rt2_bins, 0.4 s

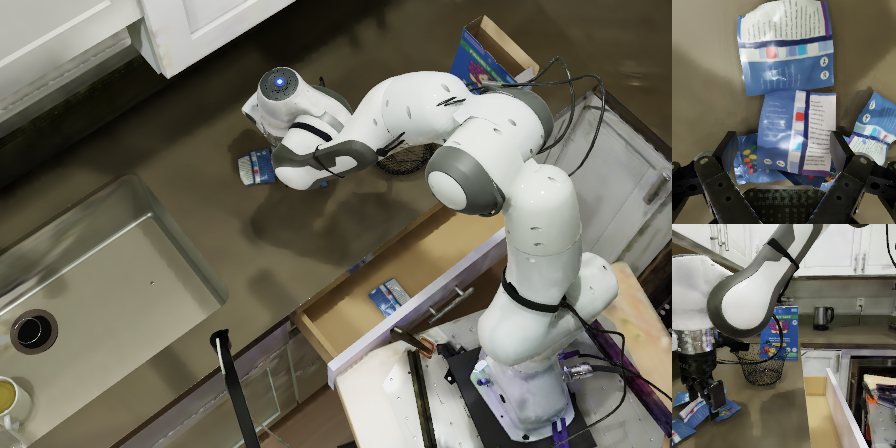R 541 277 24, 9 -5 -99, 97 -24 10, 88. Camera -312 486 1575, 40 -15 -90, -34 -94 0

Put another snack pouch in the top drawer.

0 128 128 128 128 129 128 158
